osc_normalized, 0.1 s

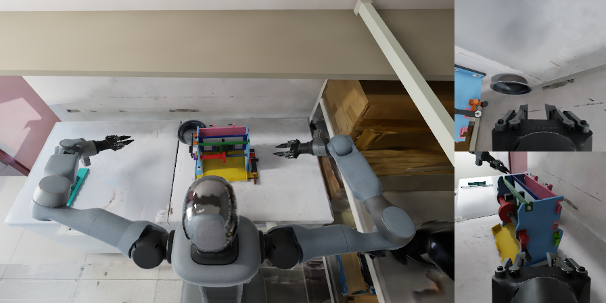R 477 -269 225, 30 78 -55, 94 -35 0, 39. L 583 482 180, 62 -63 -46, 71 70 -1, 30. Camera -174 -43 1177, 56 1 -83, 1 -100 -1

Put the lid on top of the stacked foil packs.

[0.000, 0.000, 0.000, 0.000, 0.000, 0.000, 0.24, -0.041, 0.080, -0.024, -0.022, 0.004, 0.029, 0.42]
